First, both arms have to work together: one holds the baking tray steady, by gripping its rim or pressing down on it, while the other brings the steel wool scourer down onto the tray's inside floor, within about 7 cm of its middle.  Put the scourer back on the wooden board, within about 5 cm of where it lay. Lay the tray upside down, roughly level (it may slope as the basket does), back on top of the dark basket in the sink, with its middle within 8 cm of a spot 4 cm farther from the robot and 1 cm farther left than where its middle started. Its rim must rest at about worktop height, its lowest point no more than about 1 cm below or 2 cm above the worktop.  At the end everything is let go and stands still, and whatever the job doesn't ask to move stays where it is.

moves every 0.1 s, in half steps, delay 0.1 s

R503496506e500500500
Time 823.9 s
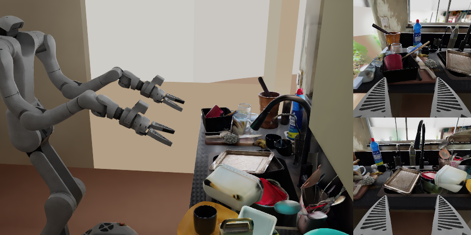C520 R499671646590543495493502400119e343650667 L511670757590543491490500401119e356650782 E500530

R508486521502496496500e498502500
R517470545505492489500e496502500
R525452566508490483500e492504501
R524442582510490479500e490506503
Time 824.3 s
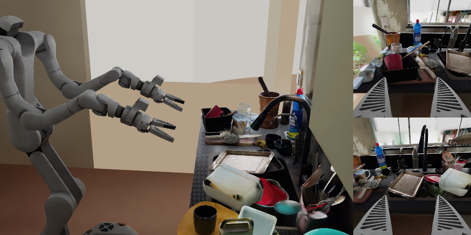C520 R501666652592539499497505400119e343651667 L511670757590543491490500401119e356650782 E500530

R522434594512488477500e486506503
R517426605517486474500e486506501
R509416610523486472500e484508502
R501412608527488473500e482508502
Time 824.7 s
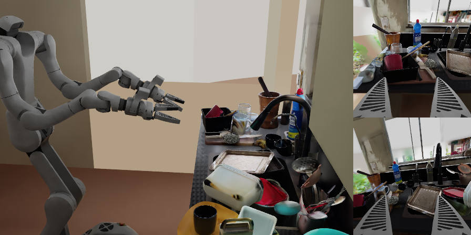C520 R506650673597520511508516402119e340652668 L511670757590543491490500401119e356650782 E500530

R490410603531490473500e482508502
R481410592538492474500e480510500
R473418575542494478500e478510500
R469428555547498483500e478510500
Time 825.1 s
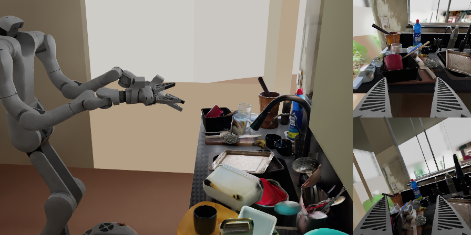C520 R503629695598496521521538410119e337653668 L511670757590543491490500401119e356650782 E500530

R467446535551500487500e476510500
R467470515554504493500e474510501
R470498497554508501500e474510499
R472524483555510506500e474510499
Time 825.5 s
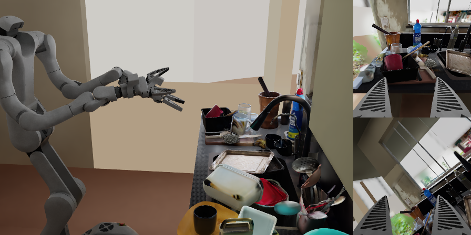C520 R497617702597481516525567430119e332655669 L511670757590543491490500401119e356650782 E500530

R475554468554512513500e474510497
R474584462552514519500e472510497
R472612461551516523500e474508497
R468636461547518527500e474508497
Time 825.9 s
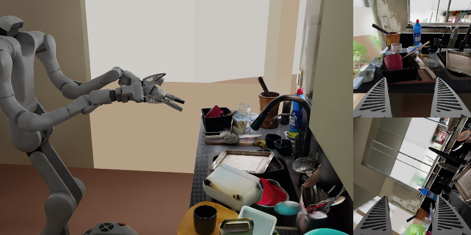C520 R491629697599487501512591461119e327657668 L511670757590543491490500401119e356650782 E500530

R460652462543518532500e476508496
R451662469540518534500e475506494
R443664474534518537500e478506496
R437662476528518535500e479504496
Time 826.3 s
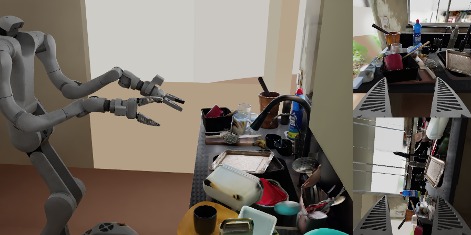C520 R484655691599508489490599489119e323658668 L511670757590543491490500401119e356650782 E500530

R432652485524516534500e481504496
R430638487519514532500e483504496
R433618491515514527500e485504495
R441596494512510523500e488502497
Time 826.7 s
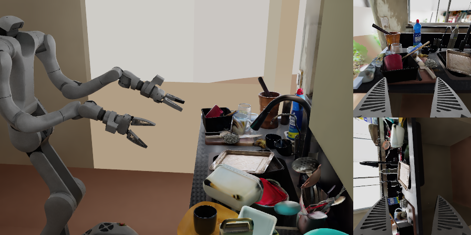C520 R470688688591537482465593511119e319659667 L511670757590543491490500401119e356650782 E500530

R455570494508508517500e490502497
R472542497505504510500e494502499
R486520501e496500498
R494508499
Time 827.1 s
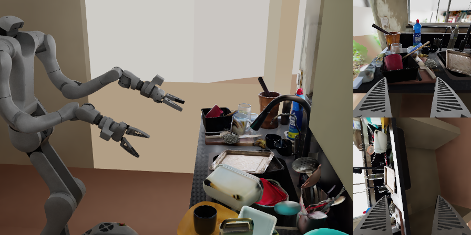C520 R463700687586546480456588517119e318659667 L511670757590543491490500401119e356650782 E500530

R496504500
R496504500
R498504500
R498504500
hold
R498502500500500500481 L464508480500496502491
R500500500500500500481 L426514459500494504491
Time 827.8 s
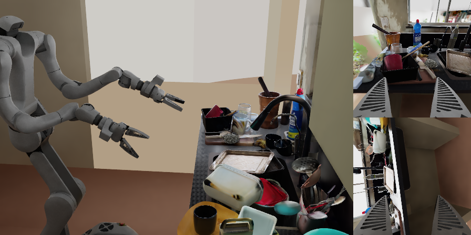C520 R462701687586547480456588517113e317659667 L510669757590543492490501400116e354650781 E500530

R500500500500500500474 L406524443499494506500
R500500500500500500483e488500519 L406526447499492506500
R500500500500500500474e486500524 L406524449499492508500
R497508506500500502483 L404524449499492508500
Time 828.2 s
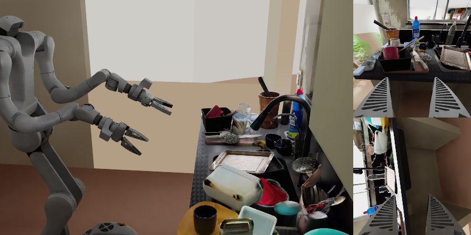C520 R463700686586546479457589517080e316659667 L495672748589546495495500400109e344656773 E500530

R500502498500500500474 L406524449501490506500
R502498498500500500483e495500511 L443518472500494504500e461508490
R502496498500500500493e495498513 L481510492e492504519
Re497500510 L501500506e506502523
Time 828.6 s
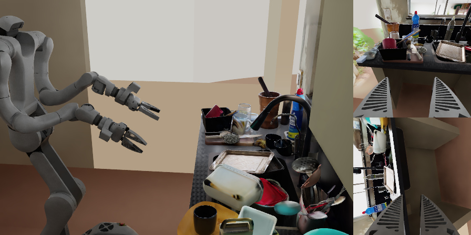C520 R462701687586547480456588517042e315659669 L479676738587549500500500400109e333658765 E500530

L464504480500498502500
R502500498500500500482e499500506 L466502477e479504496
R502500500500500500482e499500506 L483508492e493502511
R500500500500500500493e500500504 Le506500519
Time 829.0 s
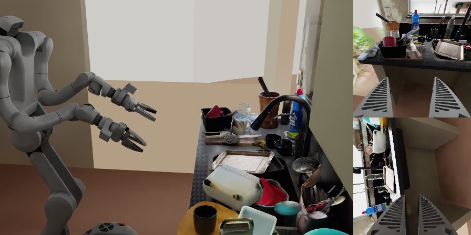C520 R462701687586547480456588517027e315659670 L474677736586551501501500400109e330659767 E500530

L464504478500496500500
Re500500504 L466502477e479502496
Re500500504 L485504491e497502510
Re500500504 L502498502e510500519
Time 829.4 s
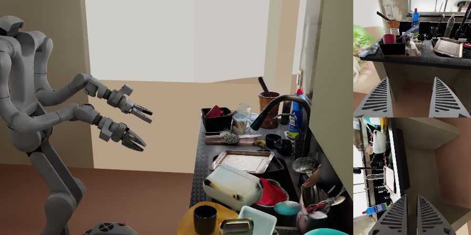C520 R462701686586547480456588517024e314659670 L469678733586551502503500400109e328659767 E500530

L468500479500498502500
L468500479
L485504491
hold
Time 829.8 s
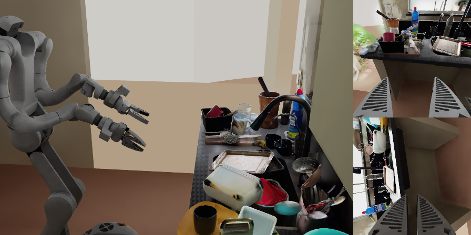C520 R462701687586547480456588517024e314659670 L465678731585552503503500400109e326659768 E500530

hold
B505502498
B510503497
B514505495
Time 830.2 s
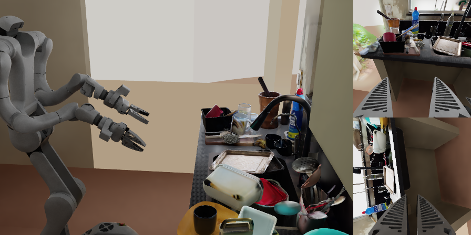C520 R462701687586547480456588517024e314659671 L465678731585552503504500400109e327659768 E500530

B518506495
B519508494
B520508494
B520508494
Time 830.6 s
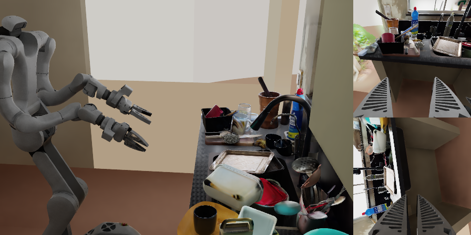C520 R465701686586547479456588518024e317659671 L468678731585552503503500400109e330659768 E500530

B521508493
B521508493
B521509494
B521509494
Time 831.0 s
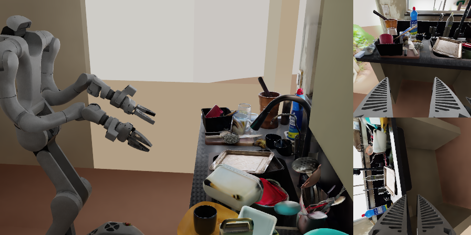C520 R470701686585547478456588518024e322659673 L474678730585552501501500400109e336659770 E500530

B520509494
B520508493
B520508493
B520508494
